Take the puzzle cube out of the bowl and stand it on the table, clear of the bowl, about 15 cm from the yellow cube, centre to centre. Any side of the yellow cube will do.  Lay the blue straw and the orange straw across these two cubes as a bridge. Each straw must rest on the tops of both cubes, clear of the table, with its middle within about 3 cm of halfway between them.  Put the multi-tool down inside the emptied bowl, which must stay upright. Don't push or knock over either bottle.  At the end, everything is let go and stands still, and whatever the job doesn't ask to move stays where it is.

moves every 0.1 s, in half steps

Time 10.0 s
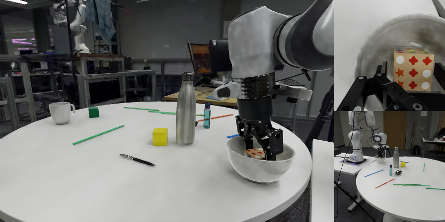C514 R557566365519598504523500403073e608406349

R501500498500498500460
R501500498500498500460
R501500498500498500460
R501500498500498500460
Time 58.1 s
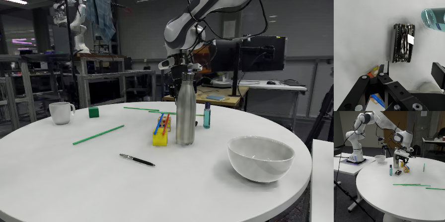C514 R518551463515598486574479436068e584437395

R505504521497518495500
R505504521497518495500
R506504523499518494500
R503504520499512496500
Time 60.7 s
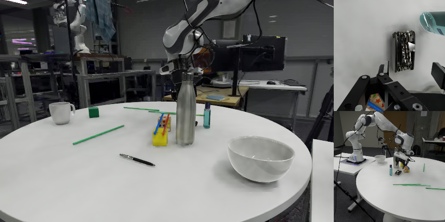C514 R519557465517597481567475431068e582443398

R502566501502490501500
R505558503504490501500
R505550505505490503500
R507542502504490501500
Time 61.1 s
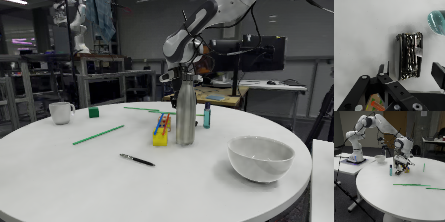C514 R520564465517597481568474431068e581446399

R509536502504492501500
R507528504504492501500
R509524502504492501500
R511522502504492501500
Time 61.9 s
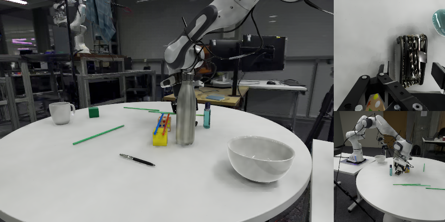C514 R521571463517597481568474432068e580447400

R510508506504492501500
R508506506506492501500
R508506506506492501500
R508506506504492501500
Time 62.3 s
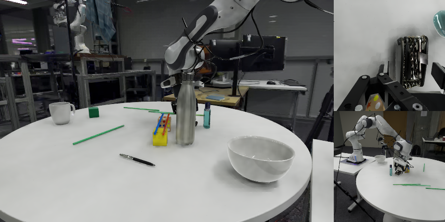C514 R521571464517597482569475432068e580447400

R507504502504492501500
R506500501
R504498499
R503494497
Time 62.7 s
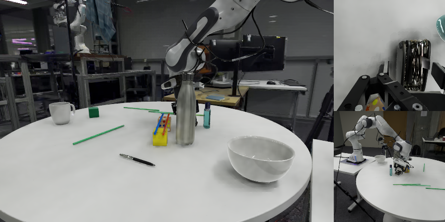C514 R522572464518597484571476434068e580447400

R501492498
R500492498
R500496498
hold
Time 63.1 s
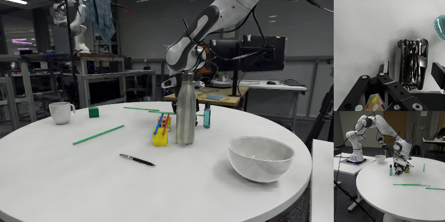C514 R522571464518597484571476434068e581446400

hold
hold
hold
hold
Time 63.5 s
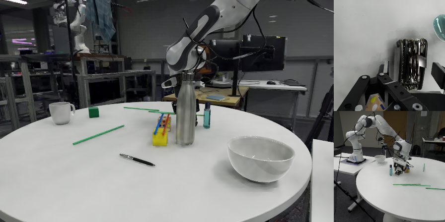C514 R522571464518597484571476434068e581446400

hold
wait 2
R499502502500502500460
R499502502500502500460
R499502502500502500460
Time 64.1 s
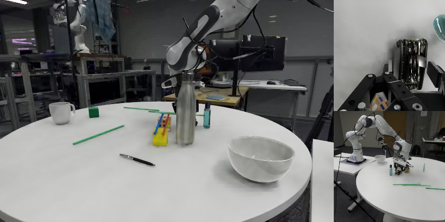C514 R522571464518597484571476434056e581446400

R498502500500502500460
R498502500500502500460
R498502500500502500460
R498502500500502500460
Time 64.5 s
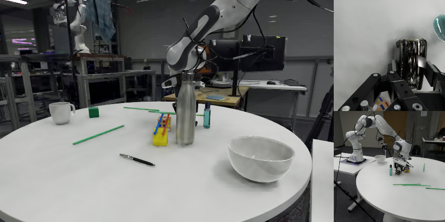C514 R522571464517597484571476434045e581446400

R498502500500502500460
hold
hold
hold
hold
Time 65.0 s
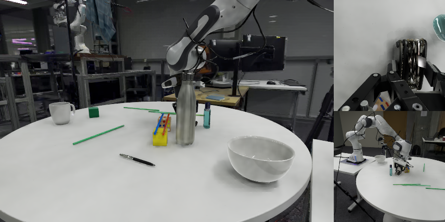C514 R522571464517597484571476433045e581446400

R498476500
R498450500
R498404499
R497360497
R503326485498496500490
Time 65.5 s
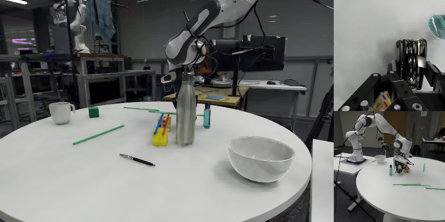C514 R521563465517597485571477433045e582443398

R504358483
R508358473498494499490
R530372452496486501490
R547374431497476503490
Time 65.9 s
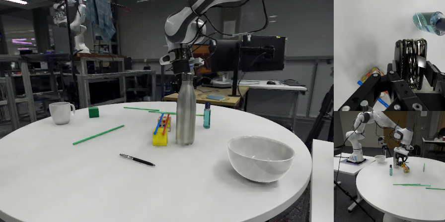C514 R520546464517598486572478434045e585435394

R568398416497470503490
R586424405497466505490
R598446403497466505490
R581468425499472504490
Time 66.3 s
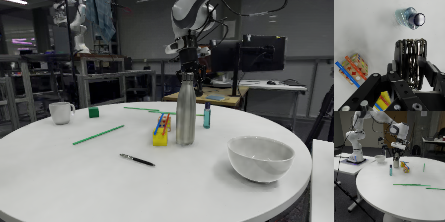C514 R528534453517598486581478445045e594422384

R577478426501472504490
R575482425501470506490
R579484417502468508490
R566482433503474505490
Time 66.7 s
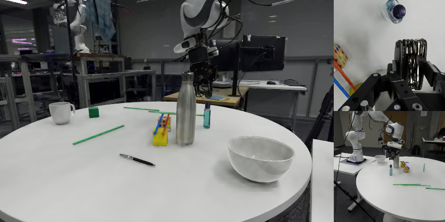C514 R536535444517598488587479456045e600415377

R565480427503474505490
R564480423504470507490
R568482414504466507490
R558480431504474507490
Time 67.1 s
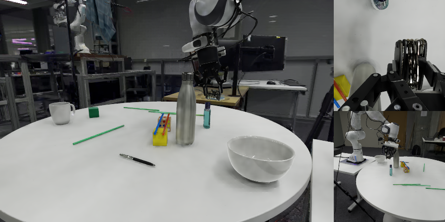C514 R542535436517598490592481465045e605411370

R554480425504474507490
R551480420504472507490
R550484410504468507490
R542484426502476508490
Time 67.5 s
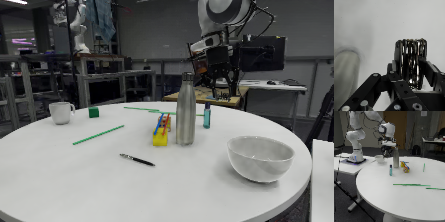C514 R549536424517598493596482478045e611407360

R536484419502476508490
R531484413502474510490
R528486401502470510490
R522486419502476508490
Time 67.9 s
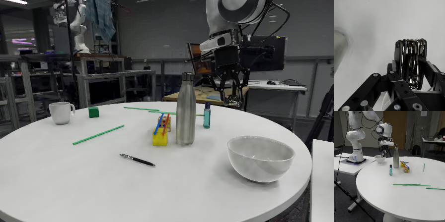C514 R553536413517598495598483489045e616405351

R519486415502476508490
R516488414502476510490
R514492402502472510490
R510490422502478510490
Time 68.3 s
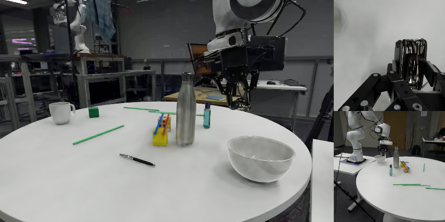C514 R555538401516599497599484499045e620404344

R507490418502478508490
R503492417502476508490
R500496405502474508490
R498494424502480508490
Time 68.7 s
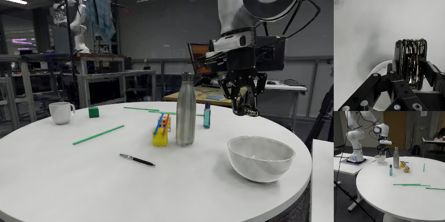C514 R555539390516599499598484509045e624404338

R496498423502480508490
R494500421500480510490
R490504416500480508490
R493500428500482508490
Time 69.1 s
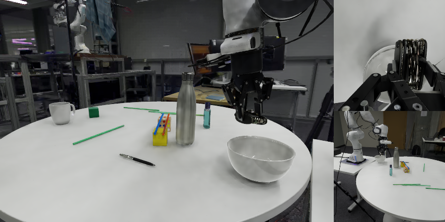C514 R554542379515599501597485518045e627404335

R495502437502484508490
R496502448502488508490
R495504452501490506490
R496502456499492506490
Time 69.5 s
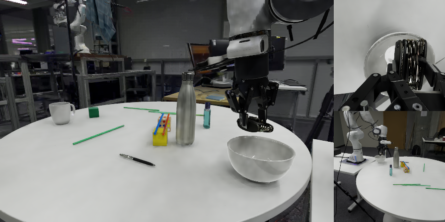C514 R554544371514599503596485524045e629405333

R493500463499494506490
R495498468499494506490
R494498473499496506490
R494498473499496506490
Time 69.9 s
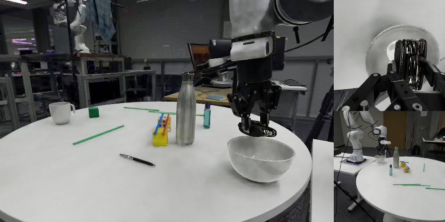C514 R554545368514599503595486527045e629405333

R494498473499496506490
R494500473499496504490
R494498477
R494496483
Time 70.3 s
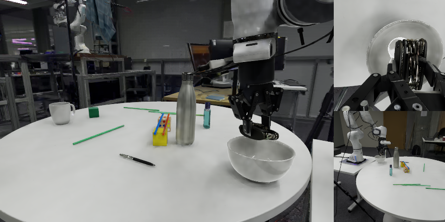C514 R554546365514599504595486529045e629405333

R495494487
R493494489
R493494489
R493494489
R496494491
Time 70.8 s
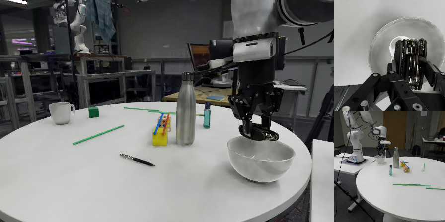C514 R553546364513599503595487529045e629405333

R499494494
R500494500
R503494503
R503494503
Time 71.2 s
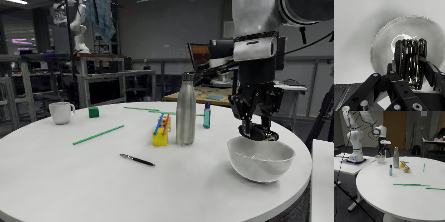C514 R553546364512599503595488529045e630405333

R503496503
hold
hold
hold
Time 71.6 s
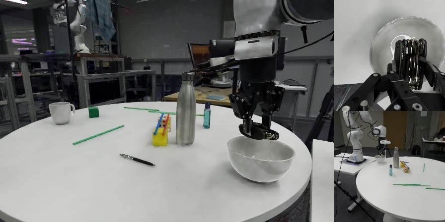C514 R553545364511599503595488529045e630405332

hold
R502530501
R503560503
R503562503
R505582503
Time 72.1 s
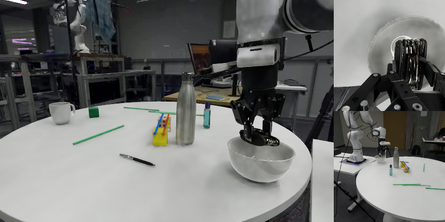C514 R554550364510599503595490529045e627405335

R506592507
R504594509
R503586505
R500576500
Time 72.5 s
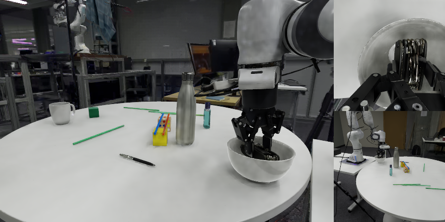C514 R556561365511599504595489530045e616405342

R496560499
R493548498
R489536496
R487528497
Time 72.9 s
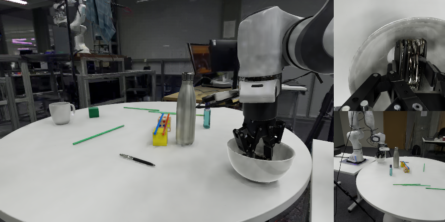C514 R557567365512599503595488530045e609406347

R485520499
R485516499
R486512501
R486512501
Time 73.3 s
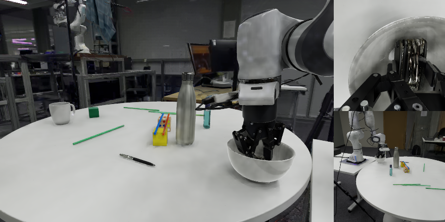C514 R557567365512599503595488530045e607406349

R488512501500502500514
R488512501500502500513
R490510500500502500513
R493508498500502500507
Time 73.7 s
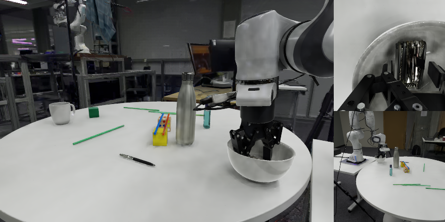C514 R556568366511599504595488529058e606407350

R497506495
R501504496
R501502498
hold
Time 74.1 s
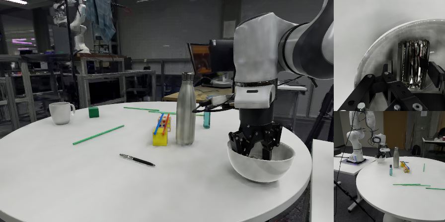C514 R555569365512599503595488529058e605407351

hold
hold
hold
R500476500
R496454499
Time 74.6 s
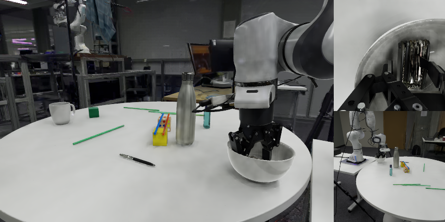C514 R555569365511599503595488528058e606407350

R493412498
R491374498
R490350494
R489340490502494501500
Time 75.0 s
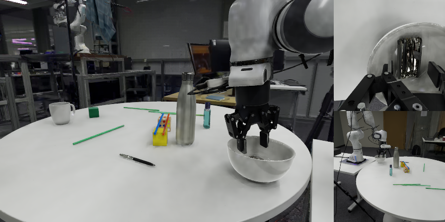C514 R552555366513599504595487527058e617405340

R497378486500494502500
R505422485497496503500
R510464483494496501500
R512486481492496500500
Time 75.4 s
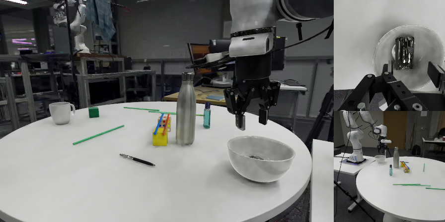C514 R551543367511599507595487527058e630405332

R514496480490496500500
R511498479490498500500
R510496483494498499500
R507496488
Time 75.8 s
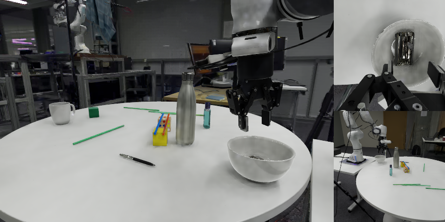C514 R552543365512599504595488528058e631405332

R503494495
R501496498
hold
hold
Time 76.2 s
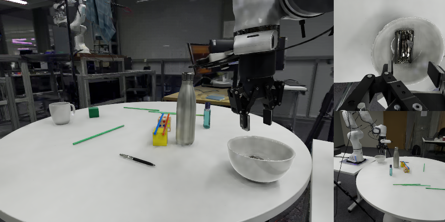C514 R552543364511599504595488529058e633405331

hold
hold
hold
hold
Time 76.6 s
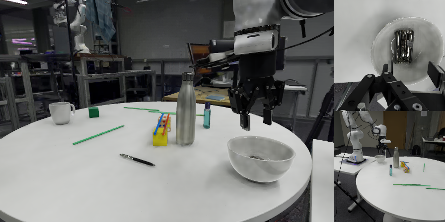C514 R552543364511599504595488529058e633405331

hold
hold
hold
hold
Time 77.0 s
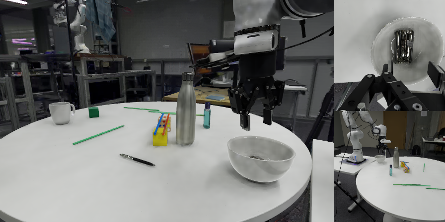C514 R552543364511599504595488529058e633405331

hold
hold
hold
hold
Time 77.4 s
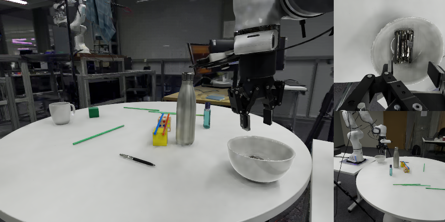C514 R552543364511599504595488529058e633405331

done
